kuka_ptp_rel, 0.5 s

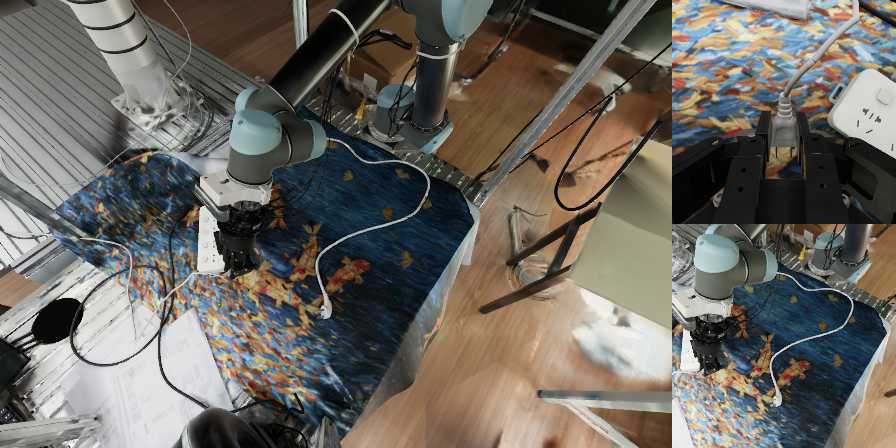R joints -9 -72 99 -141 -90 -1, 720 -1 88, 42 -5 -91, -11 -99 1, 20. Camera 775 330 761, -41 -28 -87, -62 79 4

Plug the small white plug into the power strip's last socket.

PTP_REL {A1 5.99, A2 7.02, A3 10.52, A4 -35.38, A5 -19.88, A6 12.26}
GRIP(0.3)
